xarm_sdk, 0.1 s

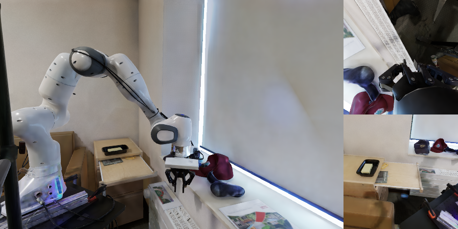R 291 -516 97, 1 1 -100, -33 94 1, 30. Camera -380 -806 543, 88 45 -13, 45 -89 2
arm.set_servo_cartesian([291.0, -515.5, 96.7, 179.6, 0.5, -160.5])
arm.set_gripper_position(294)

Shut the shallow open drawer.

arm.set_servo_cartesian([297.6, -471.7, 98.0, 179.5, 0.9, -167.7])
arm.set_gripper_position(295)
